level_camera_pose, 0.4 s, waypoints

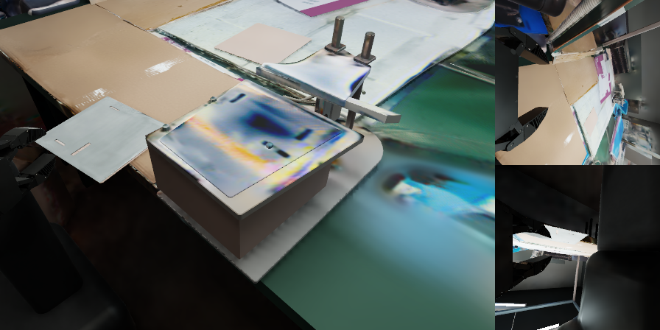R -356 430 495, 22 21 95, -5 -97 22, 42. L -601 290 1150, 75 58 31, 37 2 -93, 94. Camera 501, 0 69 72, 100 0 0
R411607374522521595495403522042 L350572538575558531537502407094

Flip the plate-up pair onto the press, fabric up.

R410615369527519595502402519041
